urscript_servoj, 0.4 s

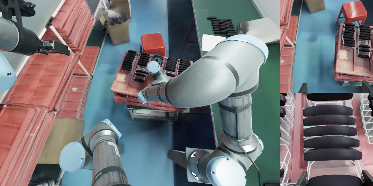R joints -47 -132 -111 -13 70 52, 610 -37 175, 42 -9 -90, -19 -98 0, 86. L joints -45 -53 -111 -85 70 41, 375 364 671, 48 0 -88, 0 -100 -1, 87. Camera 77 1 1010, 40 8 -91, 9 -99 -5
servoj([-0.8122, -2.2981, -1.9323, -0.2191, 1.2136, 0.9028]) # right
rq_move(6) # right
servoj([-0.7867, -0.9232, -1.9371, -1.4754, 1.2300, 0.7178]) # left
rq_move(2) # left

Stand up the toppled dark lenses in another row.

servoj([-0.9326, -2.3016, -1.7117, -0.5723, 1.4311, 0.8210]) # right
rq_move(76) # right
rq_move(0) # left
